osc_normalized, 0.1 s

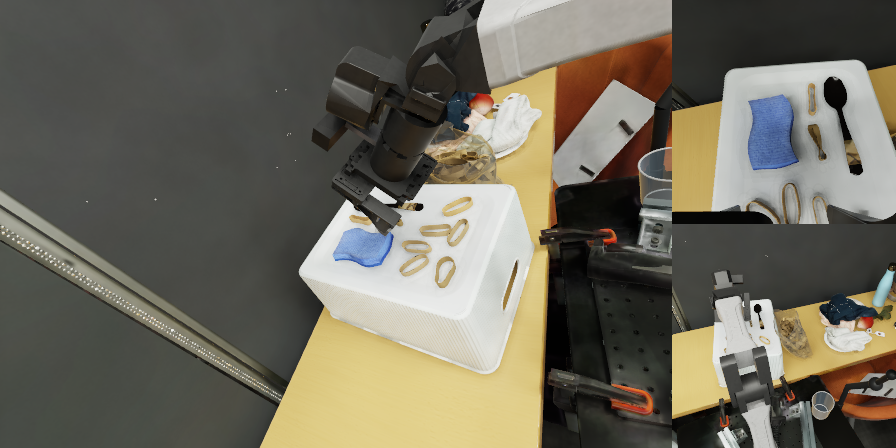R 500 74 257, 69 0 -72, -5 -100 -4, 74. Camera 218 352 582, 69 -43 -58, -72 -51 -48

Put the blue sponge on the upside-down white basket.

[0.002, 0.001, -0.002, 0.000, 0.000, 0.000, -1.00]
